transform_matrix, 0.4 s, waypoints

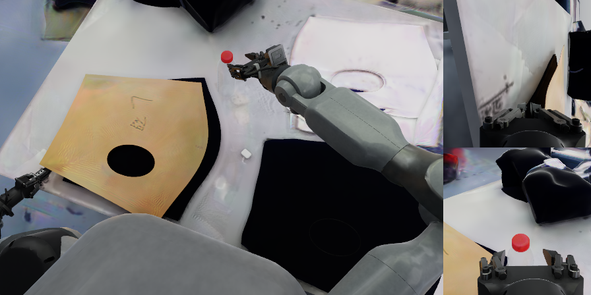R 648 96 254, 48 62 -62, 79 -61 0, 67. L 170 602 30, 90 -19 -40, 39 -8 92, 9. Camera 111 -46 1021, 31 11 -94, 34 -94 0
right matrix: 0.376 0.790 0.484 0.648 0.489 -0.613 0.621 0.096 0.787 0.003 -0.617 0.254; gripper: 0.067
left matrix: 0.202 0.392 0.897 0.170 0.979 -0.078 -0.187 0.602 -0.003 0.917 -0.400 0.030; gripper: 0.009

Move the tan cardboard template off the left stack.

right matrix: 0.376 0.790 0.485 0.649 0.488 -0.613 0.621 0.096 0.787 0.004 -0.616 0.255
left matrix: 0.201 0.163 0.966 0.169 0.980 -0.036 -0.197 0.603 0.003 0.986 -0.166 0.068; gripper: 0.000
